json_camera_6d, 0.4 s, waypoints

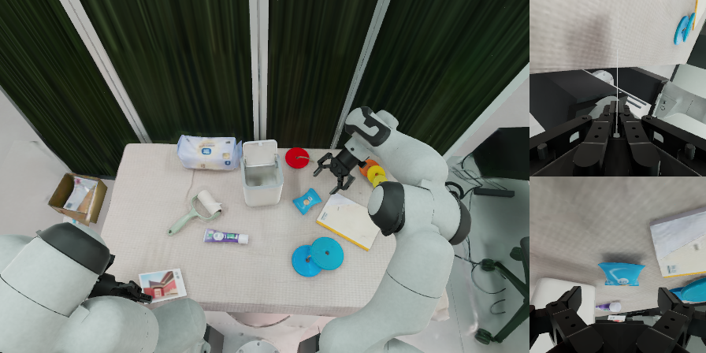R 218 27 1240, -63 70 34, 59 71 -39, 85. L -357 365 998, 78 43 45, 62 -55 -56, 1. Camera 1163, 1 -48 -88
{"right": {"position": [0.218, 0.027, 1.240], "rotation": [0.511, 0.042, 0.859, 0.589, 0.710, -0.385], "gripper": 0.085}, "left": {"position": [-0.357, 0.365, 0.998], "rotation": [-0.009, -0.718, 0.696, 0.621, -0.549, -0.559], "gripper": 0.001}}

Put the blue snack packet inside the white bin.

{"right": {"position": [0.219, 0.027, 1.239], "rotation": [0.511, 0.043, 0.859, 0.589, 0.710, -0.386], "gripper": 0.085}, "left": {"position": [-0.346, 0.351, 0.976], "rotation": [-0.039, -0.694, 0.719, 0.686, -0.542, -0.486], "gripper": 0.000}}
